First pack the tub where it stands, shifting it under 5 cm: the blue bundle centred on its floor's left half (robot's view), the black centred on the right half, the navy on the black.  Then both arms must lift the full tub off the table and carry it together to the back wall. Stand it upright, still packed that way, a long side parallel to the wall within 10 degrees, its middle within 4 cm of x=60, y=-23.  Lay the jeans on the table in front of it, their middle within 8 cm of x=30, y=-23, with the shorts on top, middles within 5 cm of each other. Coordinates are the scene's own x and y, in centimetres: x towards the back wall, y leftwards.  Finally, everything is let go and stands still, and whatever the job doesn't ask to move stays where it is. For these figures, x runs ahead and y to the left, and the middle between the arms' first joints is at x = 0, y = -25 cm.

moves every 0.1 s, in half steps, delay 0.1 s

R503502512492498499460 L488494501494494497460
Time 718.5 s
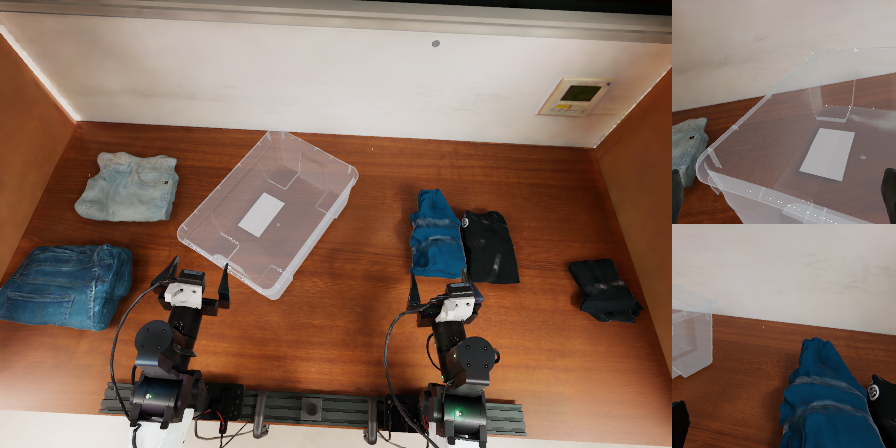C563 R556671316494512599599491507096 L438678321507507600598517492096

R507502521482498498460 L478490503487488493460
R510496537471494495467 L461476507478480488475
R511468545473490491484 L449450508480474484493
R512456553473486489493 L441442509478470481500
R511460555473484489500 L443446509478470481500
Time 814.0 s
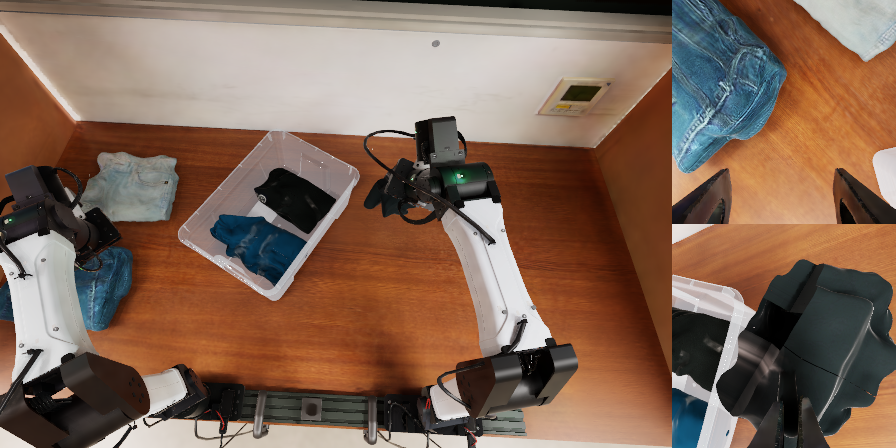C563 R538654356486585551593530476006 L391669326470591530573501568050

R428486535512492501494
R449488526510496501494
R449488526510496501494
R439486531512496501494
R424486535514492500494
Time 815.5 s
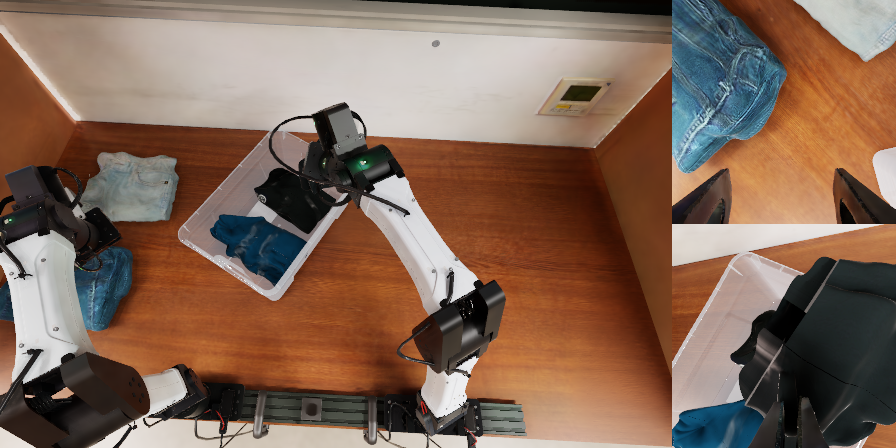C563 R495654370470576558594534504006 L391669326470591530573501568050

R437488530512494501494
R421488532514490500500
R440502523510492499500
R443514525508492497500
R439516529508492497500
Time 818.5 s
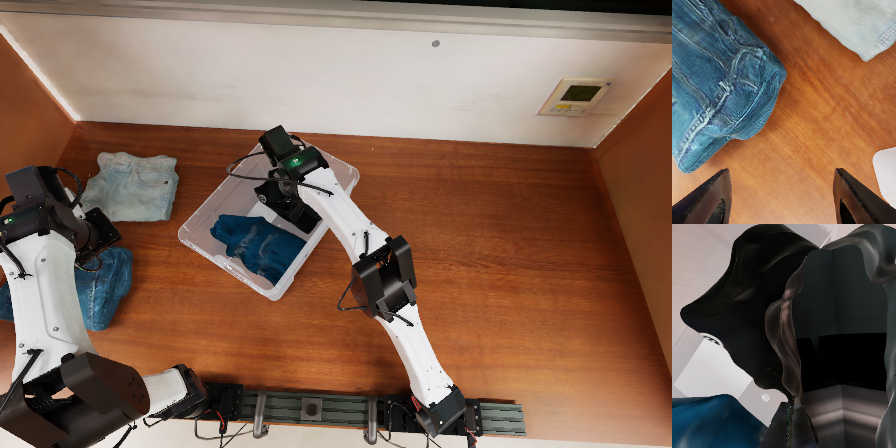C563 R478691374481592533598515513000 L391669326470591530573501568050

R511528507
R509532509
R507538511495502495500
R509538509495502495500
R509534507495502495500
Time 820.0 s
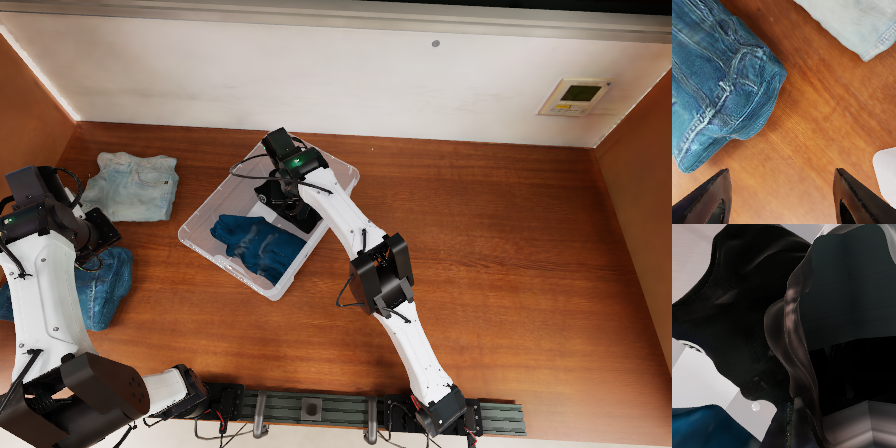C563 R479695375483593532598514511000 L391669326470591530573501568050

R500504498
R500504498
R500504498
R500504498
R500504498
R500504498
R500504498
hold
R500504498
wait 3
R501482494
R503462488502498500500
R507442487506498501540
R508420487510496501540
R529414490513490492540
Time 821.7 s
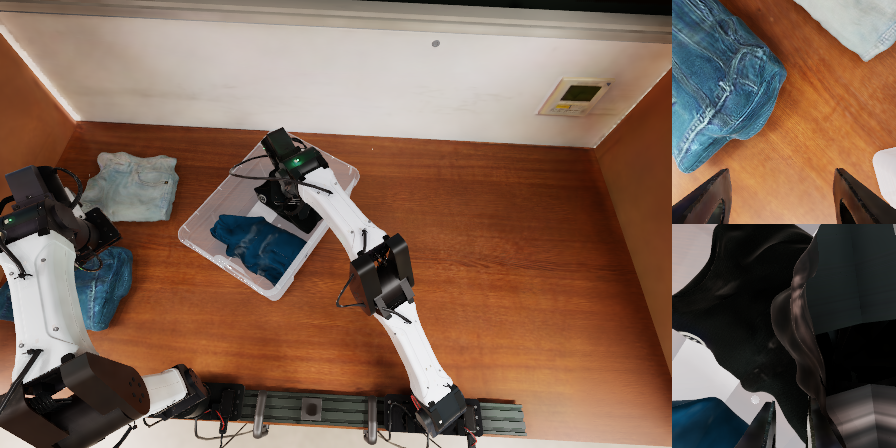C563 R479693373483594531598513513019 L391669326470591530573501568050

R542416497514482484540
R547408502516480482540
R546404513520480485540
R528410519522486495540
R516416518520492502539
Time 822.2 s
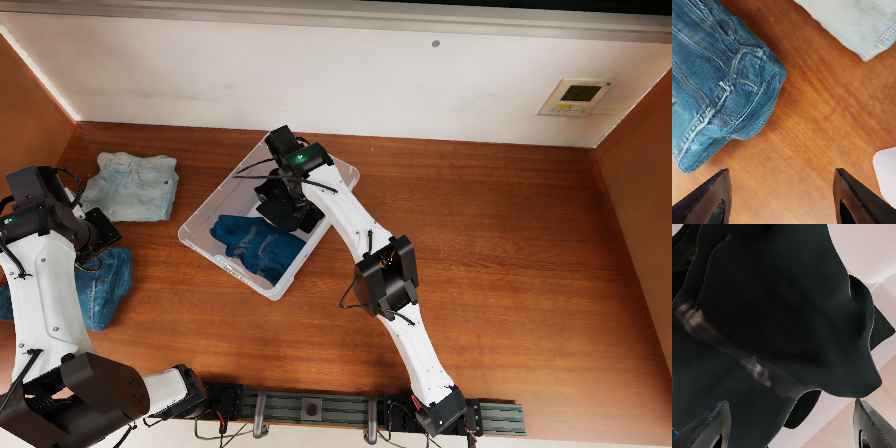C563 R486691371492596528597501523060 L391669326470591530573501568050

R505416511519496506533
R499418508517498508514
R499418506517500508500
R499418506517500510500
R499422506515500510500
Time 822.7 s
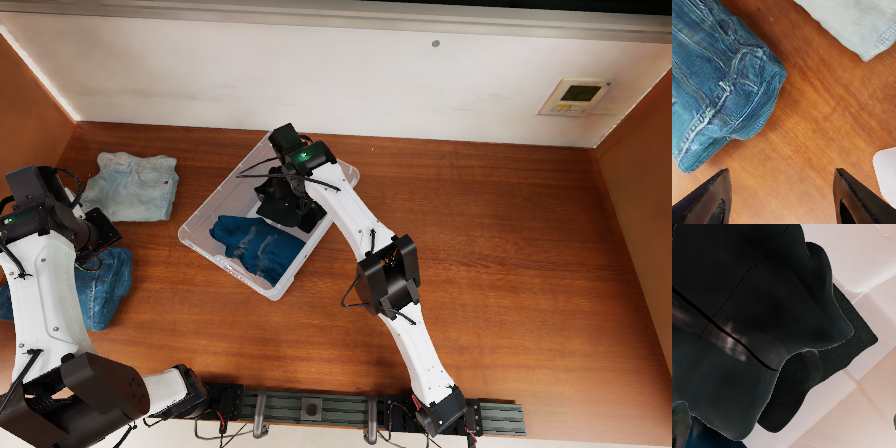C563 R487689373493595531597499526094 L391669326470591530573501568050

R498438504513500508500
R498468504506500503500
R498496504
R500508502
R500518500
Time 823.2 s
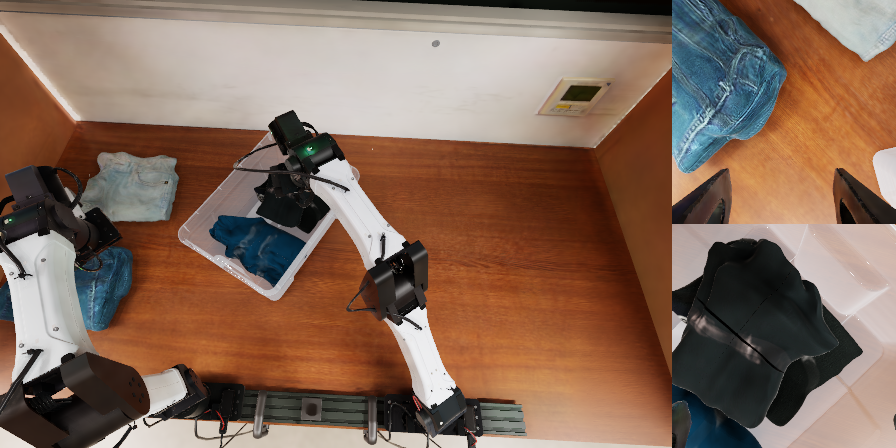C563 R487678374489592538597501526094 L391669326470591530573501568050

R500518498
R500518500
R500516500
R498516500
R500516500
R500514500
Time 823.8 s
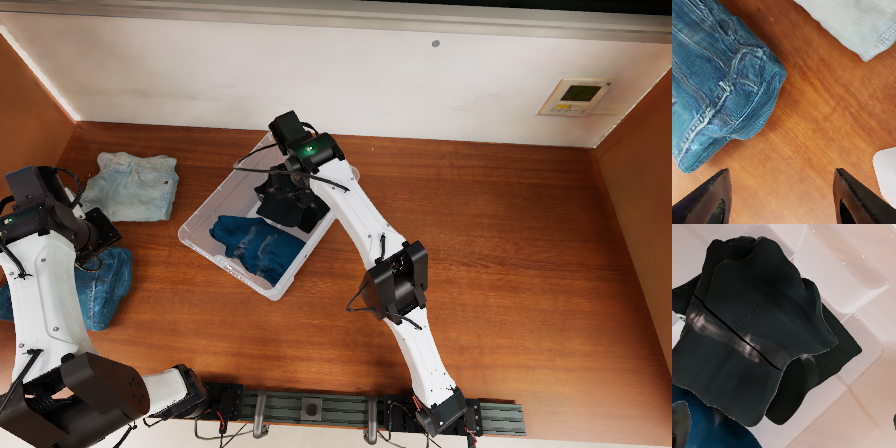C563 R487679373490592537597501526094 L391669326470591530573501568050

R500510500
R500506500
R500506500
hold
hold
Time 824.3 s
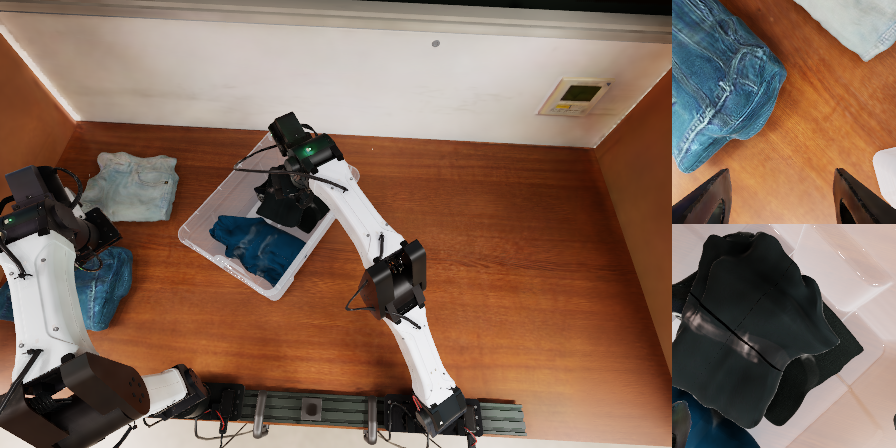C563 R487680373490593536597500526094 L391669326470591530573501568050

hold
R505502511502492504460 L527506503502494504500
R509500521507484507460 L551512504505490507500
R517498524509476507476 L573518501507484509500
R520480520511470511494 L576516497509478511500
R514454518516464514500 L574516497512474513500
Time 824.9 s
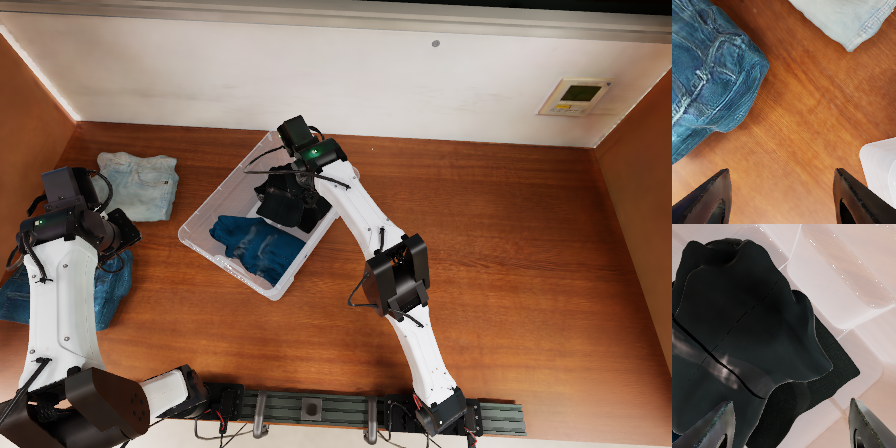C563 R490688380487591538595500532050 L402671327468589532573502568050

R505438505514470514500 L542510495509476511500
R501438506514470514500 L537510493509474511500
R499446510514468516500 L548512496512472513500
R502450516516464516500 L566516498512474515500
R503452506512472515500 L540510495511474511500
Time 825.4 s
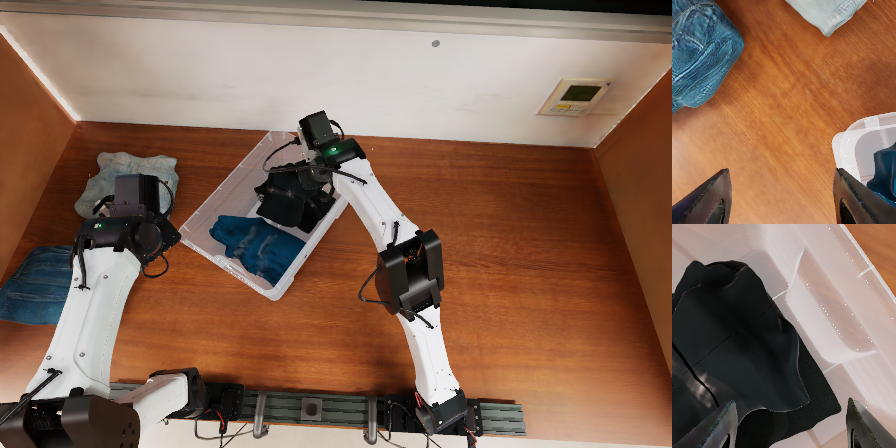C563 R493686386475587542588502547050 L417675329460585534568503573050

R501448506514470514500 L536510494512472513500
R499446508516466516500 L546518495510472513500
R500444514518464518500 L562524497508474515500
R501448506514472514500 L536520496508476513500
R501452510514466516500 L528512499511476511500
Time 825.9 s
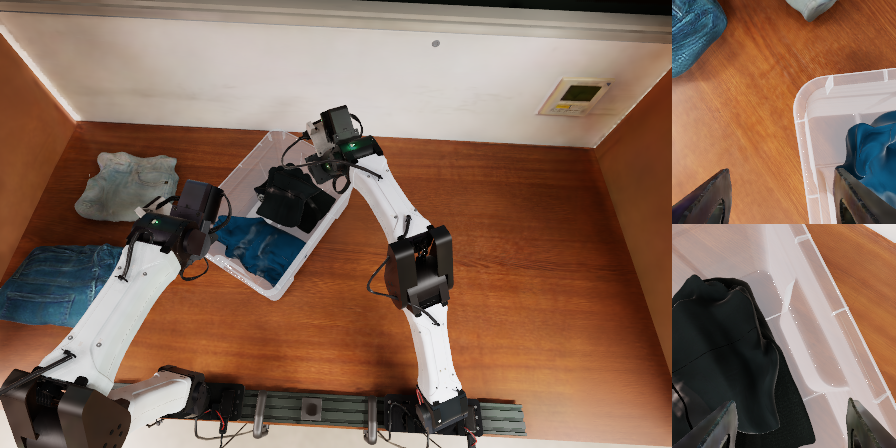C563 R496685391464583543580503560050 L430678329453582533560503580050

R498454516516460518500 L526504501511478511500
R496456519516462518500 L528506501509482511500
R497462525518464518500 L513498507511486509500
R490474519516466516500 L501486510511490505500
R488480516514466514500 L497484508509492505500
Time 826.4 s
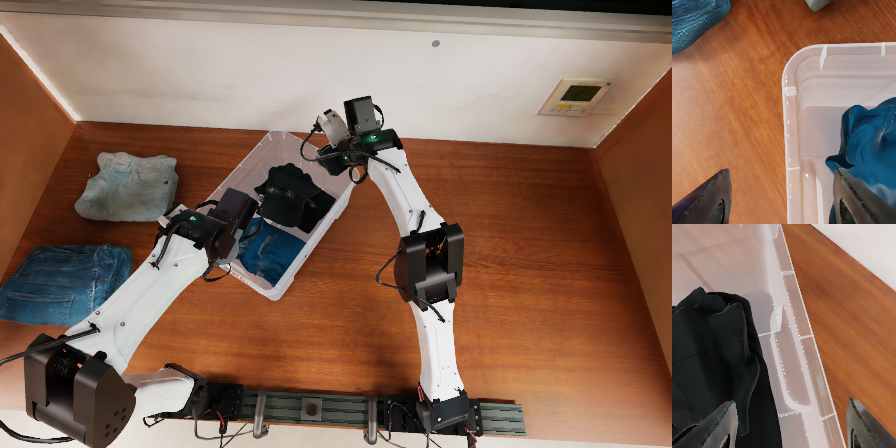C563 R499681396452576542568503573050 L435681329447579531554503584050

R490478513512470513500 L497486508507496505500
R489476509510474513500 L497490508505496505500
R489476507510476513500 L499490506505498505500
R491478507508478513500 L499492506
R493478507508478513500 L498494504
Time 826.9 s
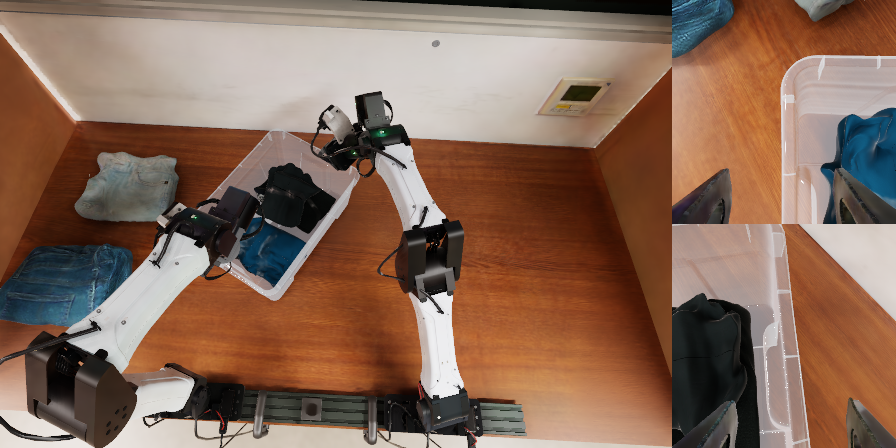C563 R499681400444572540559501581050 L434680330445577532552501585050

R493480505507480511500 L500496502
R492480501505484509500
R489480495503488510500
R487478495503490508500
R489480493503492508500
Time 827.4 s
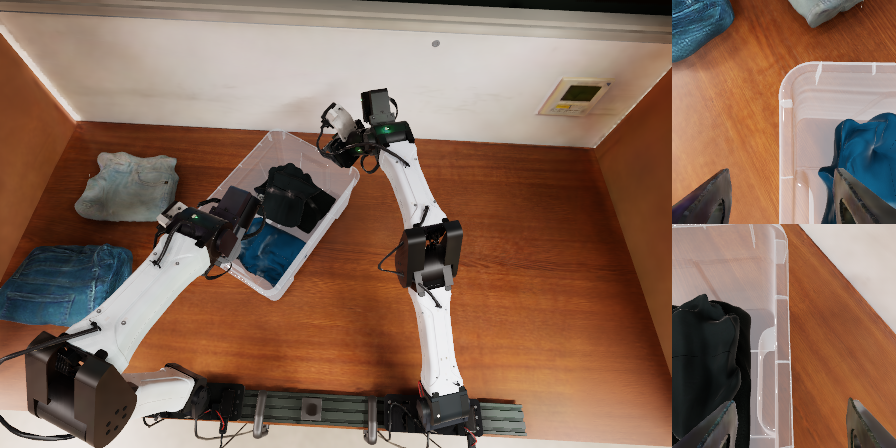C563 R500680401440570538554500584050 L434679330445577533552501586050

R489482495503494508500
R491484495501494508500
R493488493499496506500
R495490495
R498490496
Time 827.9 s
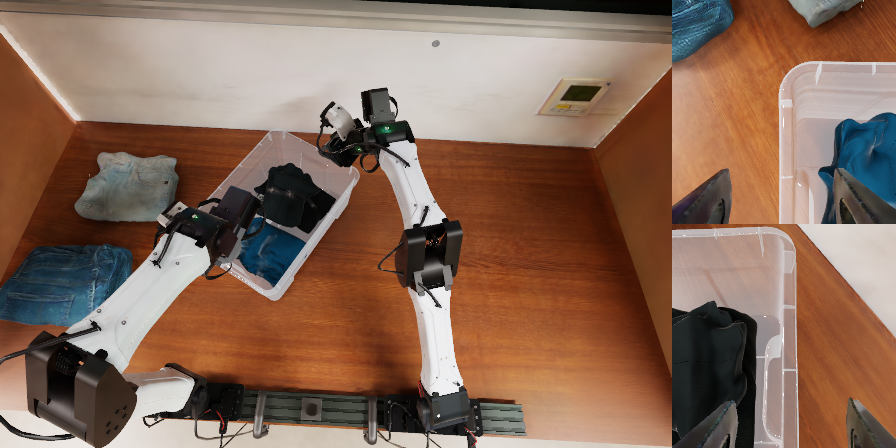C563 R499679400437568537552501586050 L434679330445577533552501586050

R500492498
R502494500
R502492500
R502494500
R502494500
R502494500
R502494500
R500494500
R500494500
R500494500
R500494500
R500494500
R500494500
R500494500
R500494500
R500494500
R504510498 L498520502498502498500
R508524497502504500500 L497536506498504498500
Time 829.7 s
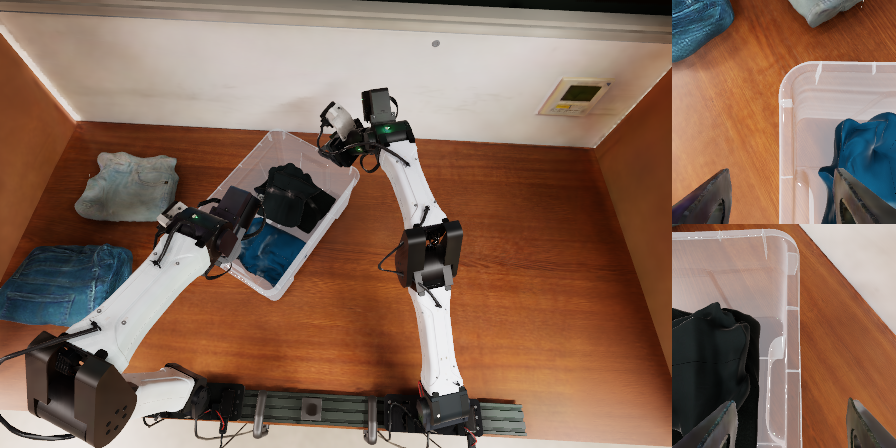C563 R498679400436568537552502586050 L434679330445577533552501586050

R507526495 L494538501
R507532495 L491548491492504503500
R506532499 L491546491492502503500
R506532499 L489546489492502503500
R506524499 L489538489492502503500
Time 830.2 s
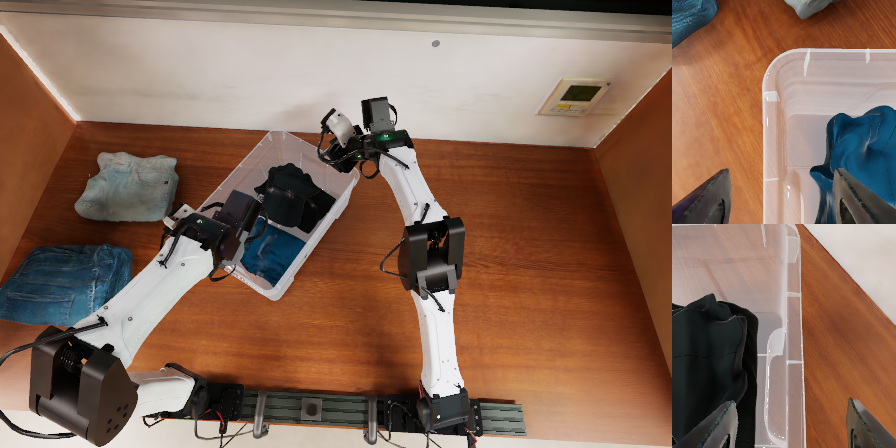C563 R499685400436567538552502585050 L436685332446577535554499584050

R506518499 L488534487494500503500
R506514501 L489532489494500503500
R506518499 L489534489494500503500
R506520499 L489534489494500503500
R506520499 L488534487492500503500
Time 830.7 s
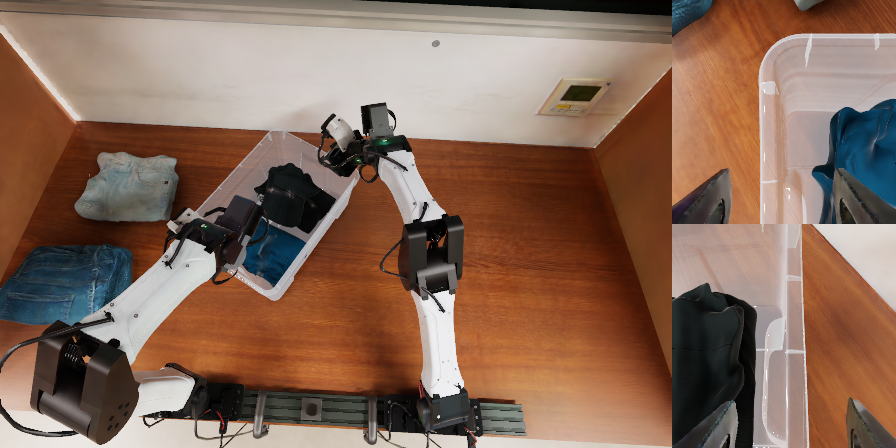C563 R499688400436568537552502585050 L436689332447577536554499584050

R506514501 L488530487492500503500
R506510501 L489524489494500503500
R506508501 L489520489
R506508499 L489518489
R506508499 L489516489
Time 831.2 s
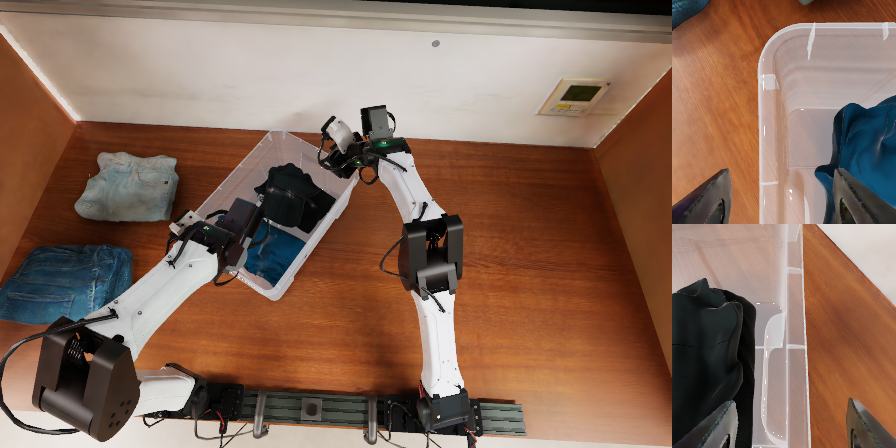C563 R499689400436567538552502585050 L436690332446577535554500584050

R506504499 L489516489
L489512491
R502496502500502500460 L493506495498498500460
R500496500500500500460 L498502498500500500460
R498500500500500500471 L500500500500500500471
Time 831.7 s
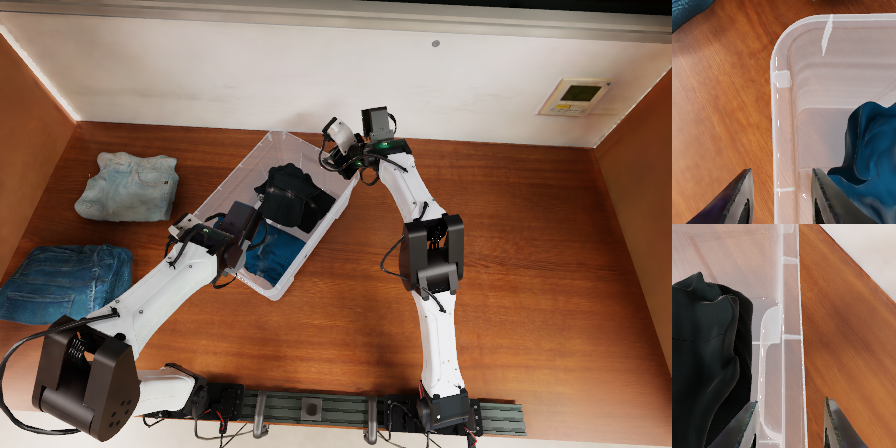C563 R500690400438568538553501585013 L434692331446577534554502584012

R496500498500500500487 L500500498500500500488
R496500500500500500487 L500500498498500500488
R498500500500500500488 L500500498498500500488
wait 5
R504476502500504500490 L501476506
R508452501 L499452512500504500490
R523428503500512500490 L500428532502512500490
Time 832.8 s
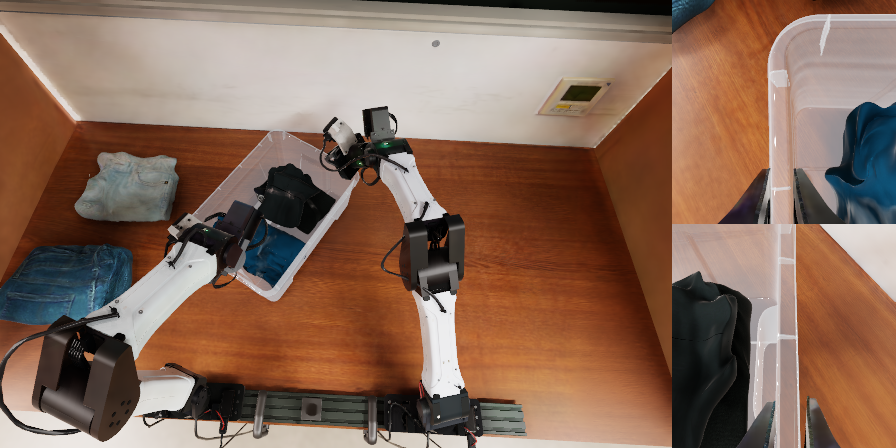C563 R500690399437569536553504585012 L434691330446578532554503584012

R536406512506518499490 L498416555506518499490
R548402514512526501490 L500420581510528501490
R563400519518532500490 L502428600512534503490
R552410516518526500490 L504444584510528503490
R552434510514528498490 L506460582506530503490
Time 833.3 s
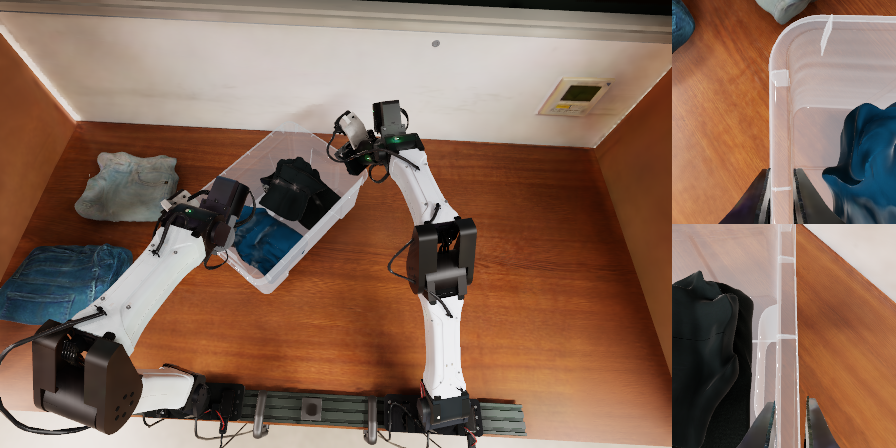C563 R509682399443570543565506575012 L434682341453579539566502576012

R553452508512530499490 L502470586504532503490
R549456508512528499490 L504474582504530503490
R549450506514530496490 L509472588506532503490
R551444508516530496490 L509468596509534505490
R551442508516530496490 L511466591511532505490
